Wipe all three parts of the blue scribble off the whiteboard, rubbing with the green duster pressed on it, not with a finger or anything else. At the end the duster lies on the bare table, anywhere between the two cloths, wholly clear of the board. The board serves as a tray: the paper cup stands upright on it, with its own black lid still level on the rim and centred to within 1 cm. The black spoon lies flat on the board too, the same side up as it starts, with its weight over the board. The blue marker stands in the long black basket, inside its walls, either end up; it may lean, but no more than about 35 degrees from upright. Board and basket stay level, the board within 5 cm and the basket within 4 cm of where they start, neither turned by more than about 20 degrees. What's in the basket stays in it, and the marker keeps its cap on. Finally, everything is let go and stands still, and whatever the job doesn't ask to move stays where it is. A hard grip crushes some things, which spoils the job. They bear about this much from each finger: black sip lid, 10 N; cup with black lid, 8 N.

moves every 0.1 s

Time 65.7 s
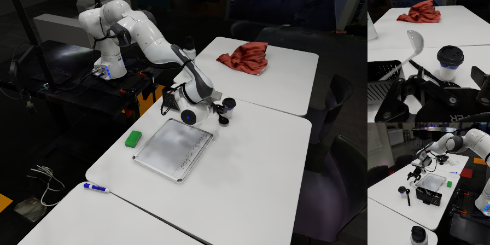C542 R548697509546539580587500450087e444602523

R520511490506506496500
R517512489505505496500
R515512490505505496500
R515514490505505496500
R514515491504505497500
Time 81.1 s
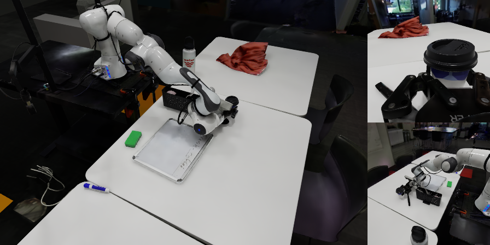C542 R572717533558517580580506441062e451636536

R500500500
hold
R500495499
R500490499
R500484496499500498500
R499480493498500497500
R499480491498500497500
R498480491497501497500
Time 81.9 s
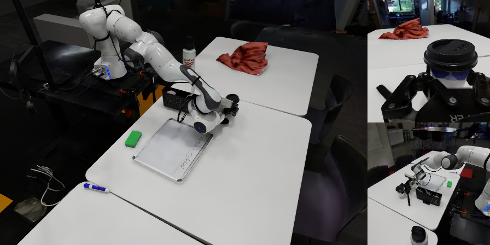C542 R572712532558517580581503441062e451632534

R498487494e502480495
R499493498e502486498
R499498501
R499501503
R500502503
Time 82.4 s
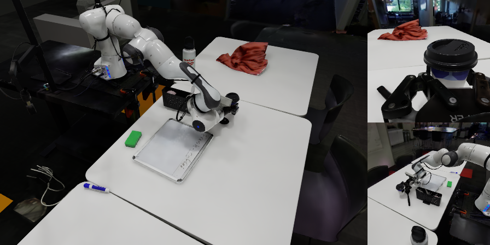C542 R571709530559517579580500440062e451626532

R501501502
R502501501
R502500501
hold
hold
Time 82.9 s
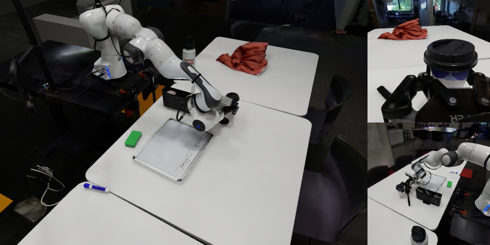C542 R571709530559518579580500440062e452626532

hold
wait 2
R496498490
R492495479
R485492468501501500500
R478488460502502500500
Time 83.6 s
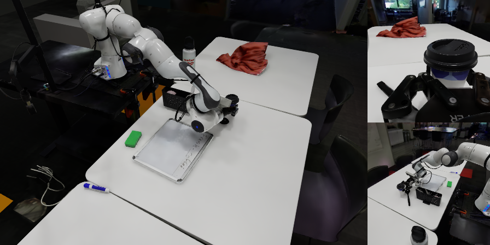C542 R570709525560520578579499439062e450626531

R477487463503501500500
R472488465503501500500
R469489468503500500500
R470491474503500501500
R465492477503500501500
